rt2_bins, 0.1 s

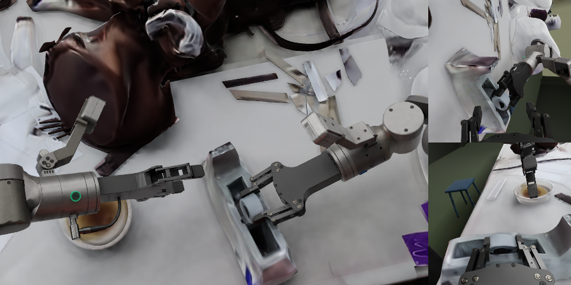R 321 -20 85, -26 94 -20, 95 23 -20, 38. L 365 78 132, 11 -90 -43, -4 -43 90, 68. Camera 123 75 883, 36 -6 -93, -16 -99 0

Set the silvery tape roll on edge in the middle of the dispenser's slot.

0 128 128 128 129 128 128 68 128 128 128 128 128 128 18
